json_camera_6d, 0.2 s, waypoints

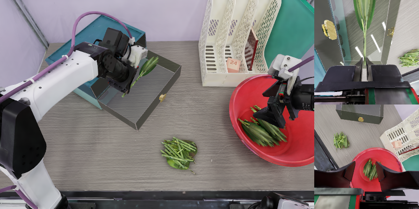R 288 -2 540, -62 -8 78, 51 -80 32, 71. L -109 -56 713, 26 12 96, 83 48 -29, 6. Camera 707, -2 -50 -86
{"right": {"position": [0.288, -0.002, 0.540], "rotation": [-0.595, -0.600, -0.535, 0.512, -0.796, 0.322], "gripper": 0.071}, "left": {"position": [-0.109, -0.056, 0.713], "rotation": [0.494, -0.869, -0.023, 0.829, 0.479, -0.290], "gripper": 0.006}}

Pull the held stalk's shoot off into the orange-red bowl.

{"right": {"position": [0.247, -0.005, 0.523], "rotation": [-0.618, -0.466, -0.634, 0.373, -0.883, 0.285], "gripper": 0.072}, "left": {"position": [-0.107, -0.075, 0.652], "rotation": [0.641, -0.750, -0.162, 0.697, 0.657, -0.286], "gripper": 0.002}}
